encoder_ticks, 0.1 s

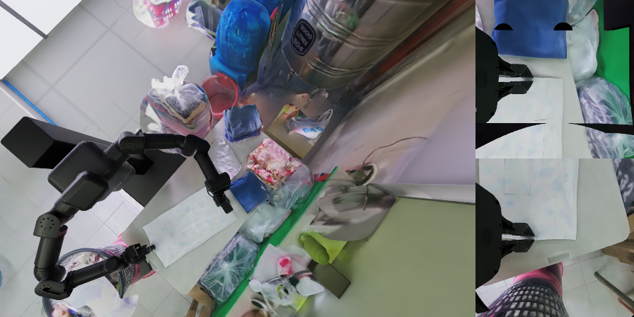R joints -76 -67 99 -117 -145 13 -68, 390 -271 37, 13 -8 -99, -29 -96 4, 9. L joints -55 41 -41 -76 76 77 20, 582 262 40, 35 -11 -93, -28 -96 1, 9. Camera 534 429 1438, -6 9 -99, 77 64 1
1184,1286,3172,718,397,2191,1277,9,1423,2515,1578,1178,2911,2926,2277,9

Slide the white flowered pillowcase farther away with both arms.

1156,1316,3171,828,423,2290,1320,0,1432,2475,1614,1208,2948,2928,2367,0
